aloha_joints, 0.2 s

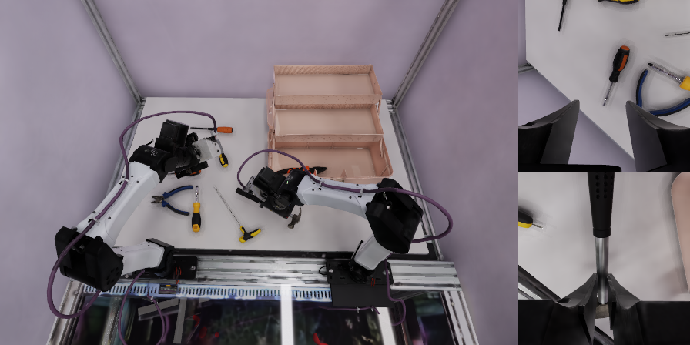R joints 57 92 59 -42 7 -8, 180 -67 70, 25 16 -95, 88 -45 16, 12. L joints -19 67 60 -44 -3 54, 299 249 199, 61 -13 -78, -76 -36 -54, 57. Camera -205 -8 944, 52 2 -85, 3 -100 -1
[-0.324, 1.172, 1.040, -0.772, -0.046, 0.938, 0.62, 1.002, 1.600, 1.036, -0.741, 0.121, -0.131, 0.13]

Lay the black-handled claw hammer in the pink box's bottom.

[-0.324, 1.172, 1.040, -0.772, -0.046, 0.938, 0.63, 1.001, 1.568, 1.066, -0.738, 0.115, -0.121, 0.00]
